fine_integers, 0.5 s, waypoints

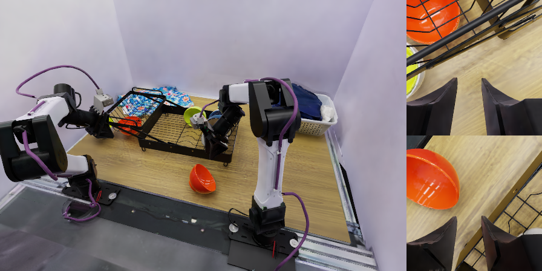R 216 -77 93, -48 52 -70, 76 65 -4, 34. L 203 330 115, 67 -37 -64, -48 -88 0, 34. Camera -330 -207 652, 74 20 -65, 27 -96 0
21568,-7738,9275,-10177,-21531,-3700,3420,20342,32977,11460,25809,-6572,12129,3374

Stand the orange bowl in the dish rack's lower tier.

19709,-8210,9282,-10245,-20924,-2999,3554,20363,32990,11467,25809,-6574,12132,3382
